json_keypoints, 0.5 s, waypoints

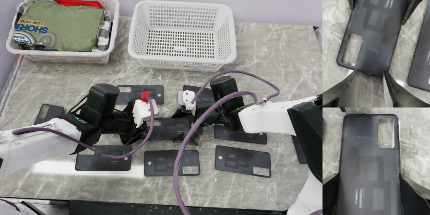R 290 -34 19, -4 92 -39, 100 3 -2, 76. L 273 58 43, 23 -77 -60, -95 -31 2, 32. Camera 9 12 702, 46 0 -89, 1 -100 0
{"right": {"points": [294.6, -144.1, 66.2, 242.2, -35.4, 20.0, 338.0, -32.2, 18.4]}, "left": {"points": [245.0, 150.4, 114.4, 248.3, 50.5, 43.1, 298.0, 66.5, 42.1]}}

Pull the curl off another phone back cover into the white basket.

{"right": {"points": [293.7, -145.4, 65.3, 248.0, -36.5, 18.8, 330.5, -34.3, 16.4]}, "left": {"points": [247.8, 151.1, 97.4, 256.2, 52.2, 26.5, 298.5, 65.2, 27.1]}}
